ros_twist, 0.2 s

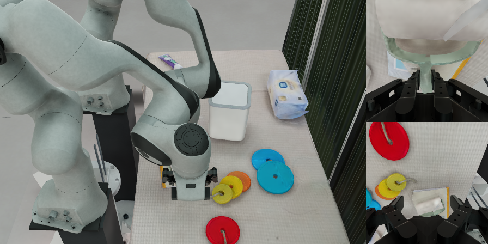R 324 -258 144, -2 38 -93, -100 -4 0, 85. L 277 -16 38, -11 39 -92, -90 -42 -7, 19. Camera 338 -904 1002, -3 72 -70, 100 4 -1

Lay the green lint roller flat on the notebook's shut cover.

right_twist: {linear: {x: 0.000, y: 0.000, z: 0.000}, angular: {x: 0.00, y: 0.00, z: 0.00}}
right_gripper: {position: 0.085}
left_twist: {linear: {x: -0.002, y: 0.000, z: 0.000}, angular: {x: 0.01, y: 0.00, z: -0.02}}
left_gripper: {position: 0.050}
